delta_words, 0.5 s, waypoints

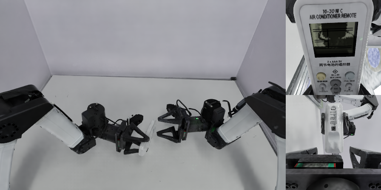R 75 529 437, -100 1 -10, -2 -100 5, 76. L 13 526 361, 94 3 -33, 3 -100 -1, 50. Camera 671, 1 66 76, 100 -2 0

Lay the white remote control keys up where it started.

R right 40 up 8 away 3 tipaway 2 ccw 1 tipleft 1 open 1 L left 58 down 2 near 1 tipaway 1 ccw 5 tipleft 17 close 11
